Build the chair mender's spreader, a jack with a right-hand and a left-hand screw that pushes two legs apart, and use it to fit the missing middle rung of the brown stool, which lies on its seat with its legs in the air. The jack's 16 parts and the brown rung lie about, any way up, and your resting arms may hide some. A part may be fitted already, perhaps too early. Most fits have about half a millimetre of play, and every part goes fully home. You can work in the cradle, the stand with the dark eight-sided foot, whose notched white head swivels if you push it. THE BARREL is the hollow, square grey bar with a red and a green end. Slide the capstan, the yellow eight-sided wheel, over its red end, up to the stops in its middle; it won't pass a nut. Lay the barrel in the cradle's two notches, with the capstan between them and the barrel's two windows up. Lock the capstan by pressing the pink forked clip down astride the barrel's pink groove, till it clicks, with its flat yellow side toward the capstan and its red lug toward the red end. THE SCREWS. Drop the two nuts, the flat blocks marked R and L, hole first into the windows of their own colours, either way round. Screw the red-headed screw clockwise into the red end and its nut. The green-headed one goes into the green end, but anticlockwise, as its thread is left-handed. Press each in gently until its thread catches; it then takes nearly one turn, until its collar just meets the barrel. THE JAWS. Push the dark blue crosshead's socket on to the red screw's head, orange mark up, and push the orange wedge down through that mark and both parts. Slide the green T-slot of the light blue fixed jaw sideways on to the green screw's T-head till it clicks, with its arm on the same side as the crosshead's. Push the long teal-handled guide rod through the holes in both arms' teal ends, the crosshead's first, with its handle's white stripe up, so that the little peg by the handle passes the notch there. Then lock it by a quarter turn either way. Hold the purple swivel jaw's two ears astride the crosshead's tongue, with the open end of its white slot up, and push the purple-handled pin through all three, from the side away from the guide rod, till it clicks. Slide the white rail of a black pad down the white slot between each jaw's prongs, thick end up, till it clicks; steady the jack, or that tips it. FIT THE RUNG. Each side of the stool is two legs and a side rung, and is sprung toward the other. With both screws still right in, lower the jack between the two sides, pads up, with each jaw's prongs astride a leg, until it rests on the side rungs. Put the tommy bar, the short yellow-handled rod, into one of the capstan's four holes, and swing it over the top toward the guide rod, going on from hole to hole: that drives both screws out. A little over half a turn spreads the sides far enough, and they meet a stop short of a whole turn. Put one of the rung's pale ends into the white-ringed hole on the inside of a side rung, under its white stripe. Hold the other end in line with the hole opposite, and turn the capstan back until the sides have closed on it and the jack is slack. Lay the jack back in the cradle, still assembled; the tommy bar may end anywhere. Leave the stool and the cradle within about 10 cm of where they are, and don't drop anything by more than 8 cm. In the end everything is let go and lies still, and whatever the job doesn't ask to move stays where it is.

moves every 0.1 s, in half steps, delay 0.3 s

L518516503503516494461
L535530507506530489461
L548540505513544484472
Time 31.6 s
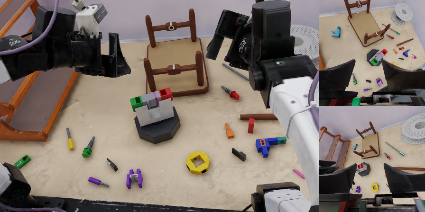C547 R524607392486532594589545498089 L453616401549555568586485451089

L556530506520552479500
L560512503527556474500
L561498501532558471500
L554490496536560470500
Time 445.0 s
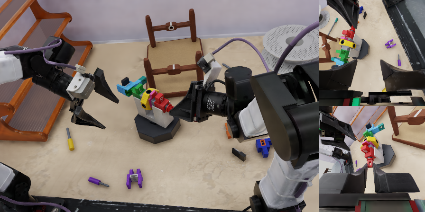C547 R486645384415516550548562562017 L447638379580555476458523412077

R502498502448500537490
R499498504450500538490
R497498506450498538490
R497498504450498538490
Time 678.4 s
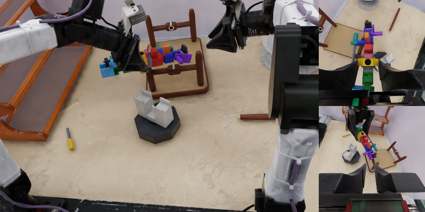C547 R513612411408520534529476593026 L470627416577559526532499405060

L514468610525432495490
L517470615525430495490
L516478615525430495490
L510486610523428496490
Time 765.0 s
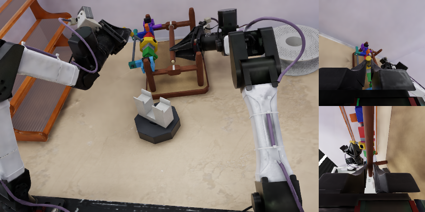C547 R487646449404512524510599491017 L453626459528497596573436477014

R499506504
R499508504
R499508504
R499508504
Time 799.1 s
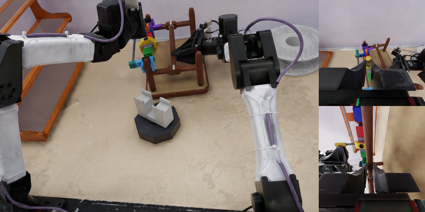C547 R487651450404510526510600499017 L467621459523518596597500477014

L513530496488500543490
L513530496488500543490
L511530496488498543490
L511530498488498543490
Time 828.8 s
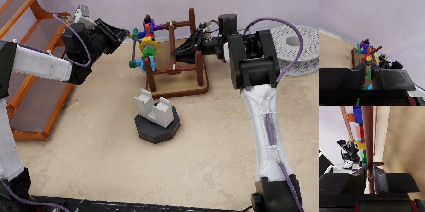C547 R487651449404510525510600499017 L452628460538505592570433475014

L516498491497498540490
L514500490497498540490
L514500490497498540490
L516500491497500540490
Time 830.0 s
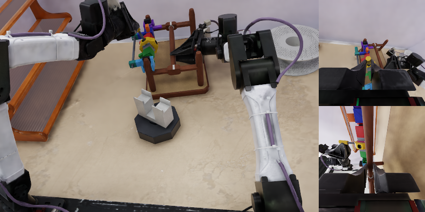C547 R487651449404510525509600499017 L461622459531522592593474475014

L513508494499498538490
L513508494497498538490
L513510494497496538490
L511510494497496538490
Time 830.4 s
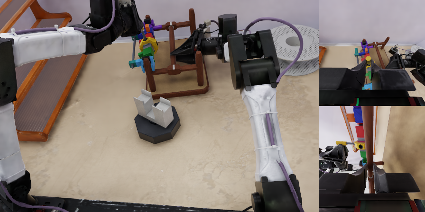C547 R487651449403509524509600499017 L465621459528527592596489474014

L511510494499496538490
L511512494499498538490
L511512494499498538490
L511512494499498540490
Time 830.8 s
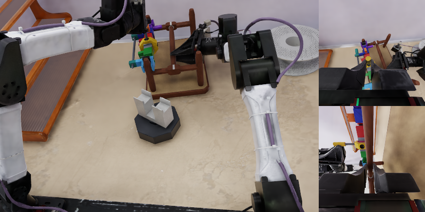C547 R487651449403509524509600499017 L469621459523531592597504475014

L511514494499496540490
L511514494499496540490
L509514496499496538490
L507514495499496538490
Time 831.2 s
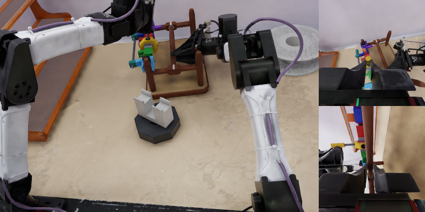C547 R487651449403509524509600499017 L473621459519534592595519474014

L505514497499496538490
R499500504 L505516497499494538490
R499500504 L505516497499494538490
R499500504 L507516497499494536490
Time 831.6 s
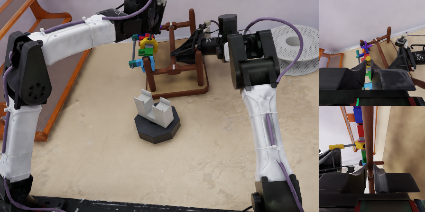C547 R487651449403509524509600499017 L476622459514537592590534473014

R499500504 L509514498500496535490
R499500504 L508512499501496529490
R499500504 L508510499502496523490
R499500504 L502506500501496514490
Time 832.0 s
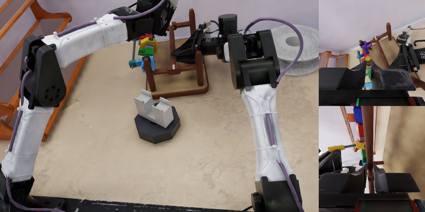C547 R487651449403509524509600499017 L480624459508538592584547473014

R499500504 L498504500502496509490
R499500504 L489500502502498500490
R499500504 L485496503501496492490
R499500504 L481496503502496488490
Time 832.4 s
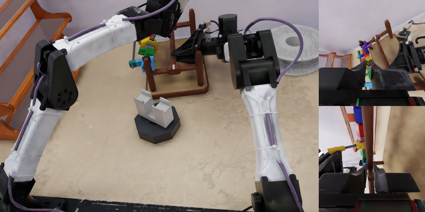C547 R487651449403509524509600499017 L482625459504539592579555474014

R499500504 L475492504501496482490
R499500504 L471488503500496476490
R499500504 L473490503500498480490
R499500504 L479492502499498484490
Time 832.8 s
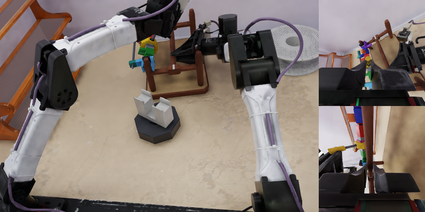C547 R487651449403509524509600499017 L482625459504538592579555474014

R499500504 L481494503500496490490
R499500504 L481494503499494492490
R499500504 L481494503499494492490
R499500504 L479494504499494492490
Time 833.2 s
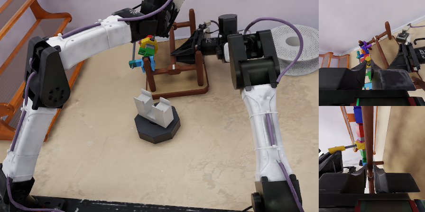C547 R487651449403509524509600499017 L481625459507538592582550473014

R499500504 L483494503499496494490
R499500504 L488496500
R499500504 L490496498
R499500504 L492498499
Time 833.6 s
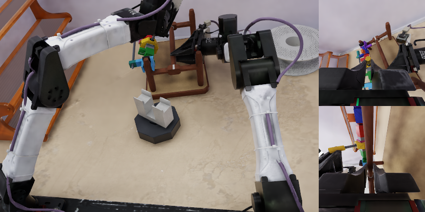C547 R487651449403509524509600499017 L480624459507538592584548474014

R499500504 L492498499
L494498499
R499500504 L494498499
R499500504 L494498499
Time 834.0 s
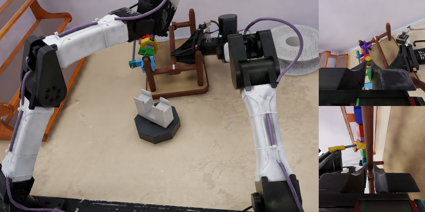C547 R487651449403509524509600499017 L480624459508538592585545474014

R499500504 L494498499
R499500504 L494498499
R499500504 L496498497
R499500504 L496500499
R499500504 L496500499
L496500499
hold
R499500504
R499500504
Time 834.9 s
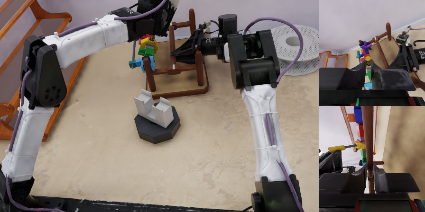C547 R487651449403509524509600499017 L480624459508538592585546474014

R499500504 L496500499
R499500504
R500500502 L492498501499498494490
L486496501498498487490
R500500500502502498526 L492492499498500489490
R500500500502502498526 L503490496498500489490
R500500498502502498522 L509486498499500494490
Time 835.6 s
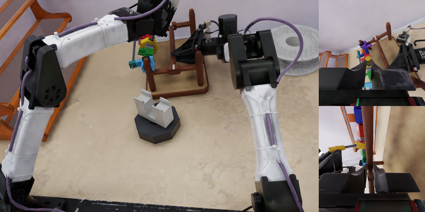C547 R487651449403509524509600499017 L479624459508538592585546474014

R497490483504490503500 L513482498
R496486475505484505500 L513476498
R496480475505482505500 L514472503
R496480475505482505500 L517470507503500492490
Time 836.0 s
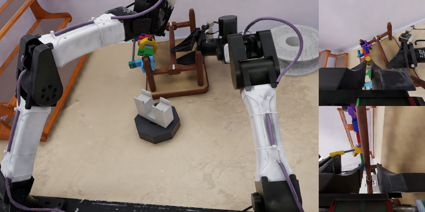C547 R488653452406513532512599496042 L478623459508539592586544474014

R496482475505484505500 L521470510506500491490
R498484479506486503500 L522478512507500493490
R499488486506490503500 L524490513505500493490
R500494490504494501500 L528494513508502491490
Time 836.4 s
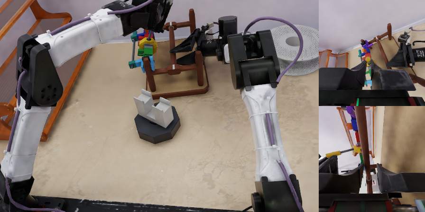C547 R488653451406512531511599496042 L478620458508540591586543473014

R499500496 L530500516508502491490
L530508516506502491490
R500504502 L530508514506502491490
R500504502 L530508516506502491490
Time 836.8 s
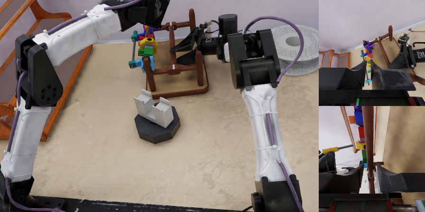C547 R487650449404510526510600499042 L477616457508540591586543474014

L528508513505502493490
L524500513506502491490
L517492509506502491490
L509482506505500493490
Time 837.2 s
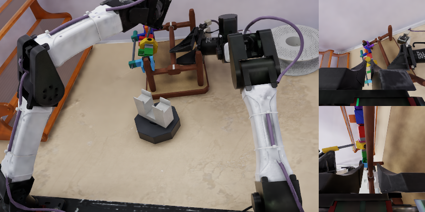C547 R487650449404510526510600500042 L478618458508540591586543474014

L505484505505500495490
L502490500
hold
L498508498
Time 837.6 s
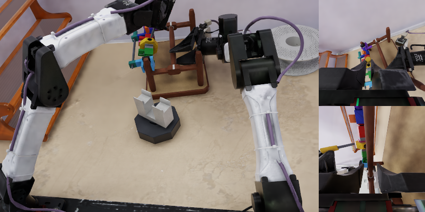C547 R487650449404510526510600500042 L480618459509538592587542474014

L496510497
L496510497
L496510497
L496510497
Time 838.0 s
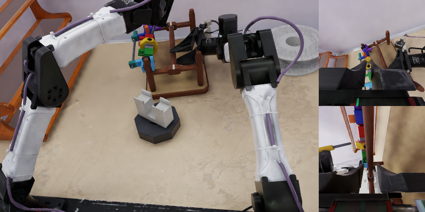C547 R487651449404510526510599499042 L481616460510536593588541475014

L496510497
L496508497
L496506497
hold
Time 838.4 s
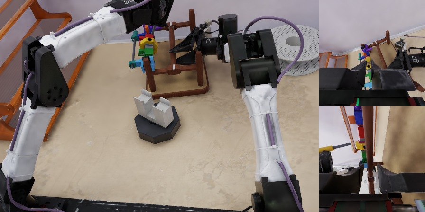C547 R487651449404510526510599499042 L481617460510536593588541475014

hold
hold
hold
hold
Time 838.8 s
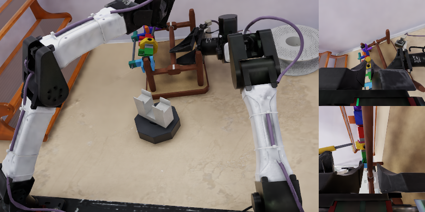C547 R487651449404510526510599499042 L481618460509537592588541475014

R530498493 L494488501500502490490
R557494486 L489478502502502478490
R562492485 L489472502502502476490
R581486482 L492446501507502465490
R593484479 L489436506506502458490
R575488477 L490436508507500461490
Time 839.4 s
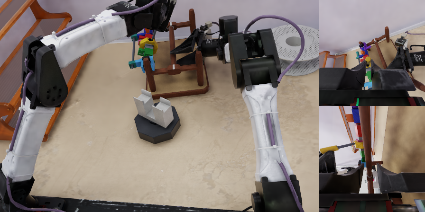C547 R489652448404511526511599497042 L481621459511539592587540473014

R578490472502494502500 L476432508509500453490
R581490468501494504500 L464432508510500445490
R564492471499492504500 L469438504509502449490
R569478468506494503500 L462432509510502443490
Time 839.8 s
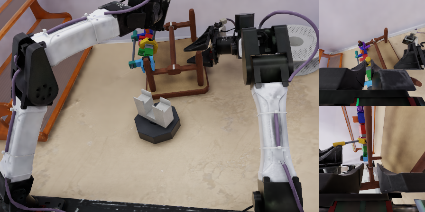C547 R500650447405511529511599498042 L479619458515539591591531472014

R570466464512492500500 L461436513511502439490
R557458458529490497500 L456446508510504433490
R549454456542488493500 L452444507511504427490
R534462449547488490500 L450448509511504427490
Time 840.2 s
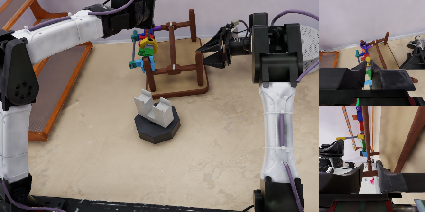C547 R510650443405513528513599497042 L473617458521536591595514473014

R523460451551488489500 L450454509511504427490
R519454451555488490500 L456454508512504425490
R520446455557490488500 L462450505514506423490
R524446458559492487500 L465452504516508424490
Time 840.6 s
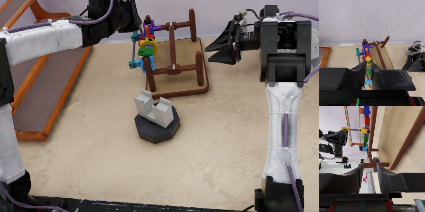C547 R516646439405515527520597515042 L463618458528530591596488475014

R524452458557492486500 L465454504518508426490
R524460458555494486500 L465456504518508426490
R524468460554494485500 L465458502518508426490
R524472460552494483500 L467456502520508424490
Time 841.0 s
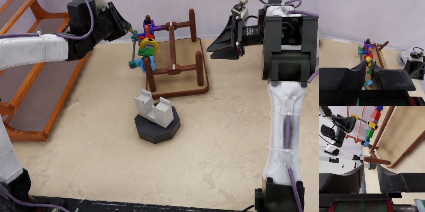C547 R517638433405516525526587542042 L454621458533521592589460477014

R525470464554494483500 L467454502522508425490
R523470464554494483500 L467462502524506427490
R523470462554494483500 L469478504521506429490
R523474466550496485500 L487514504513506439490
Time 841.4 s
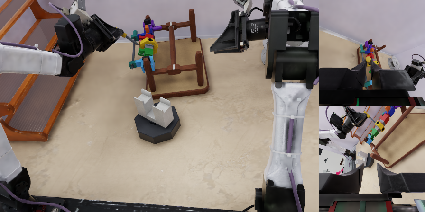C547 R519632427405517526530569566042 L446626458536511593574436479014

R522476467545496486500 L502536500507508448490
R521482475536498490500 L513534498506508458490
R521482475539496489500 L513508498510508469490
R522480471541496487500 L509482498512506480490
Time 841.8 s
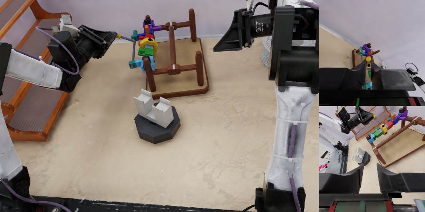C547 R520626422406519528533545583042 L441629459536498593554419478014

R522476467545496486500 L504466499515506486490
R521470463547496486500 L504470499512506490490
R521468465547496486500 L504476499510504492490
R520476471541496489500 L504482499507504493490
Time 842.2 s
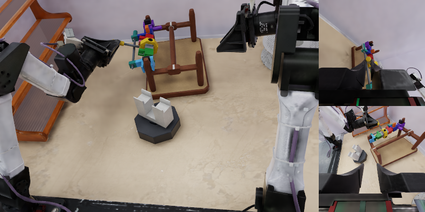C547 R522622418406520529533523591042 L442635459536495593544413479014

R518484477534496492500 L504486499507504495490
R515498486519498495500 L502494500
R512502488513500498500
R513500486510500500500
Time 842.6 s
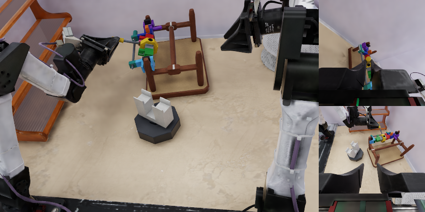C547 R523615413407521532531496595042 L442632458537491593541412475014

R513494486513500498500
R515490486514500499500
R513492484514500499500
R513496486508502501500
